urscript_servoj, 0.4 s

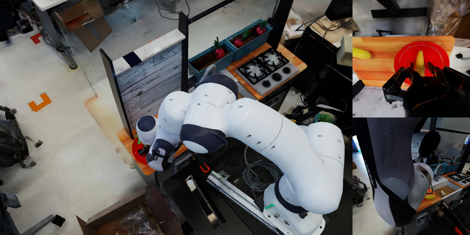R joints 37 61 -10 -109 0 173 30, 526 239 133, 14 -8 -99, -3 100 -8, 53. Camera -36 487 1414, 43 -29 -85, -56 -83 0
servoj([0.6542, 1.0592, -0.1826, -1.8970, 0.0051, 3.0178, 0.5229])
rq_move(102)

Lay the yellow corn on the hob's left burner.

servoj([0.6564, 1.0357, -0.1834, -1.9141, 0.0046, 3.0071, 0.5228])
rq_move(99)
